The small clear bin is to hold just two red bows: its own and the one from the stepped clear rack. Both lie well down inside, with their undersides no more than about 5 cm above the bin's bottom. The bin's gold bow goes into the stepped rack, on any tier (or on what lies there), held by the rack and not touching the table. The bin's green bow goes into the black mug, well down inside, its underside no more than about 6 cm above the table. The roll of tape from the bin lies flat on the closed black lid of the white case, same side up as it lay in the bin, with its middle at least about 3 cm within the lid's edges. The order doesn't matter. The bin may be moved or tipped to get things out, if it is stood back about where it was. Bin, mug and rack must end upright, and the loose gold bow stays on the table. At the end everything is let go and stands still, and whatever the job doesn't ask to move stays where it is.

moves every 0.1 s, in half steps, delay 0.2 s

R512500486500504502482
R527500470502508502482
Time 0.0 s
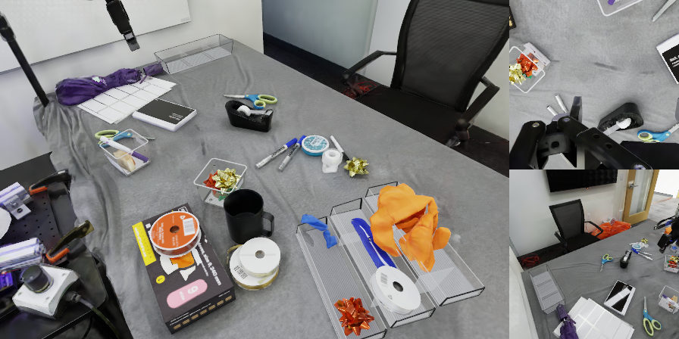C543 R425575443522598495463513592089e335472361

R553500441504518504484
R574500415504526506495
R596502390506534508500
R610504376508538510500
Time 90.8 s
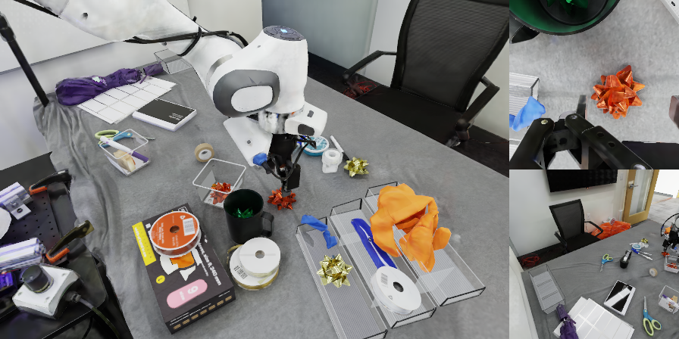C543 R506638384497600501461498592080e410511354

R522548500498500492500
R522542500496500492500
R524534500496500492500
R524532500496500492500
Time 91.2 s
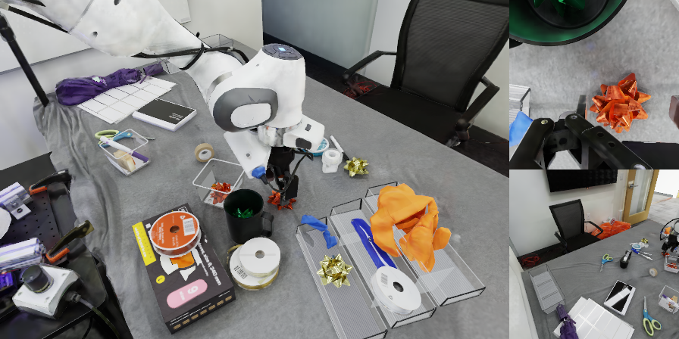C543 R506645384497600502462497592080e412514354

R524534500496500494500
R526536498496500494500
R526534498496500492500
R530530499496500492500
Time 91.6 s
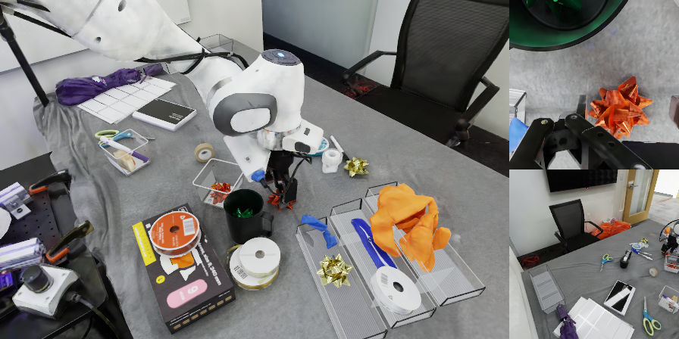C543 R505647385496600502461497592080e413515355

R530524499496500492500
R530520501496500492460
R530518501496500492460
R530518501496500492460
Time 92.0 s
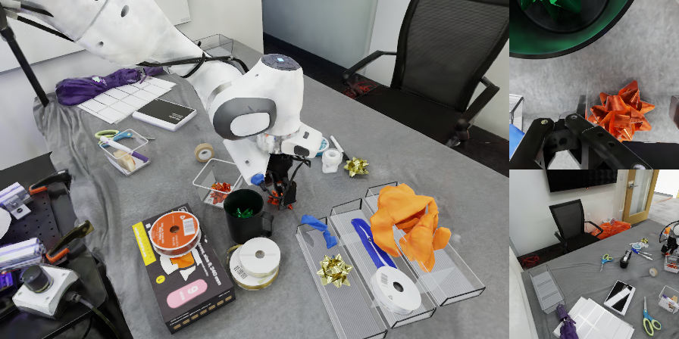C543 R505649384497600502461497592078e413516355

R526518500496502494460
R518514500498502496460
R512510500500502498460
R506504500500502500465
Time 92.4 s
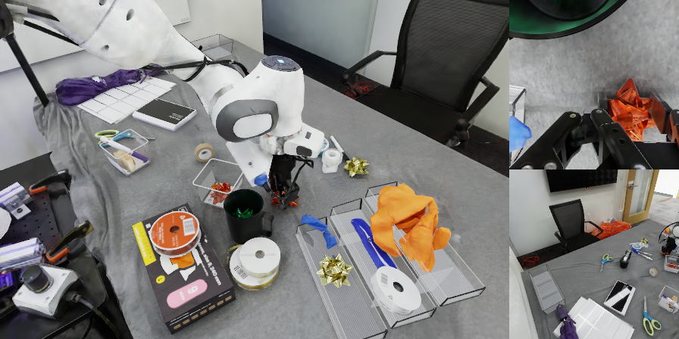C543 R508650384500600500461500592035e414518355

R500500498500502500475
R494502498500500502479
R492502498500500502479
R492502498500500502479
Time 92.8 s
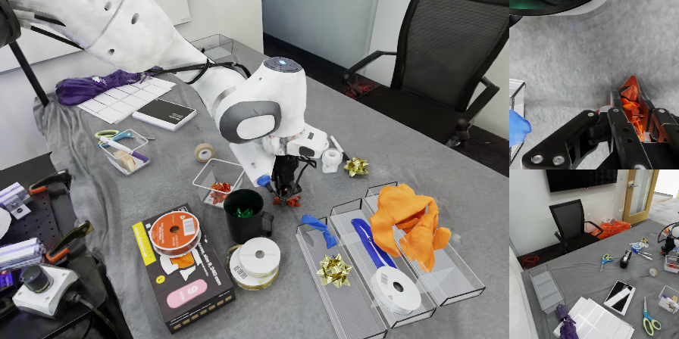C543 R509651385501600500462500592021e414519356

R492502498
R492502498
R492502498
R492502498
R492502498
R492502498
R492502498
R492502498
R492502498
R492502498
R492502498
R492502498
R492482498
R492464498
R492426498
R492388498
R478342500
R462314505
R410326514
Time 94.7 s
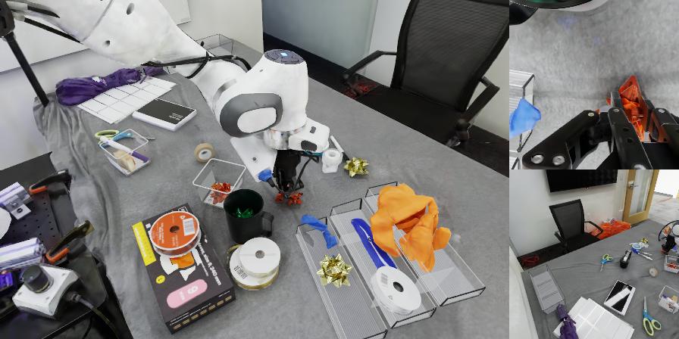C543 R511642384502600499462502592020e412514356

R362352521
R317404527502498506490
R292444524
R304474520
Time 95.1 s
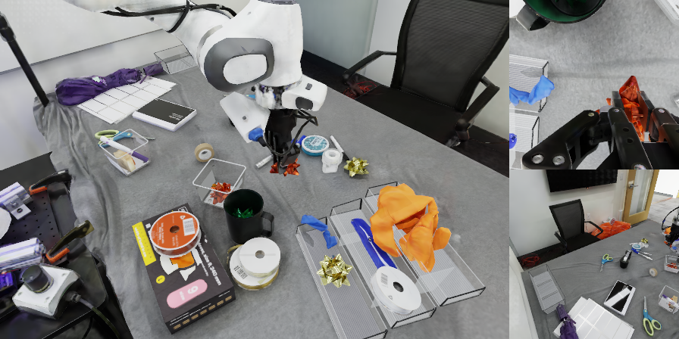C543 R505623386502600499462501593020e403502355

R322490517
R366498507
R402502502
R440496499
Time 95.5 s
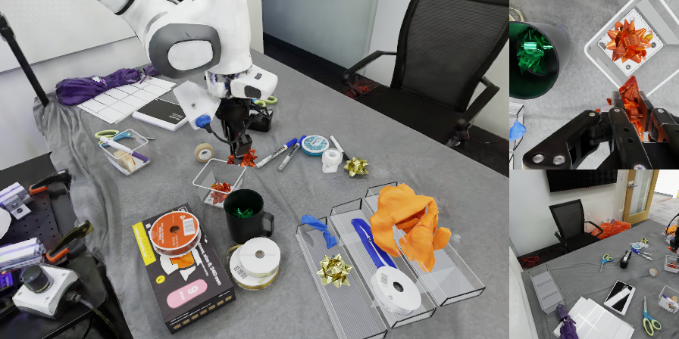C543 R481621391499600499461501592019e391489357

R466490499
R480484502504502496490
R488482502504502496490
R488480504
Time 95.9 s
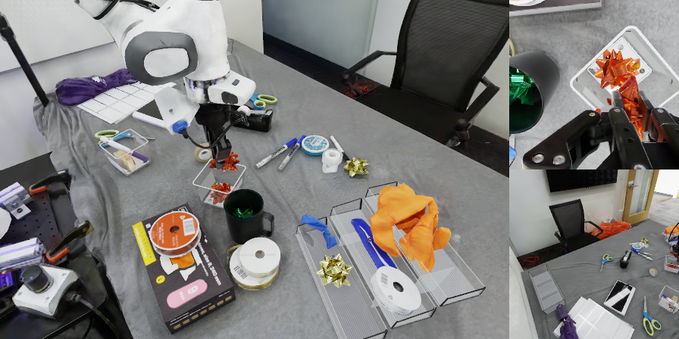C543 R473623390499600498461501592019e386486358

R488480504
R488482504
R490486502
R494492500
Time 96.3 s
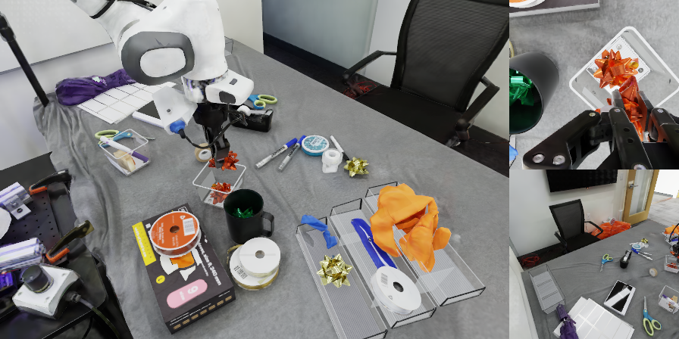C543 R472622391500600499462500593019e385485358

hold
hold
R504504500
R504504502
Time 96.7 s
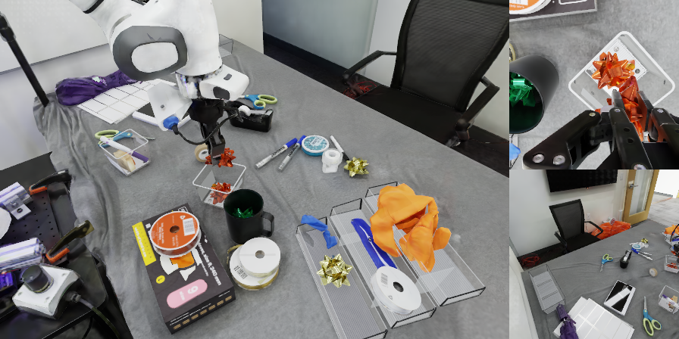C543 R471620391500600500463501593019e383484358

R504504502
R504504502
R504504502
R504504502
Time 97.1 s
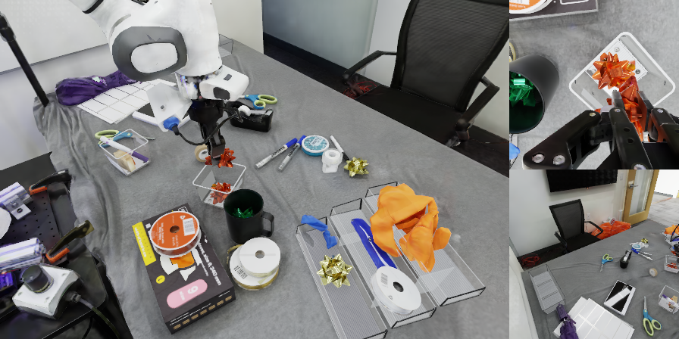C543 R471620390500600500462501592019e383484358

R504504502
R504504502
R504504502
R504502502
R506500502
